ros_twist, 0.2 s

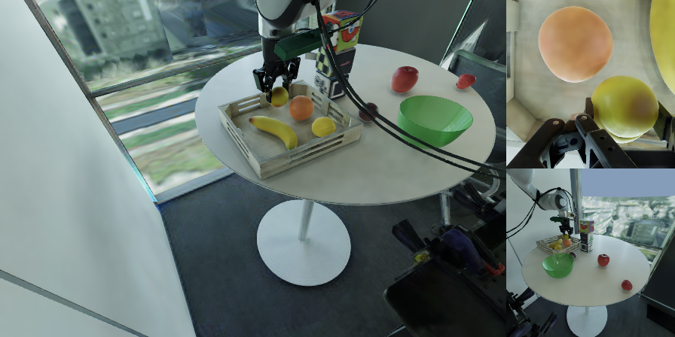R 712 212 75, -1 -1 -100, -13 99 0, 56. Camera 162 535 449, 63 -26 -73, -45 -89 -7

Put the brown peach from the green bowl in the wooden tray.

twist: {linear: {x: 0.002, y: 0.003, z: -0.046}, angular: {x: 0.00, y: 0.00, z: 0.00}}
gripper: {position: 0.016}
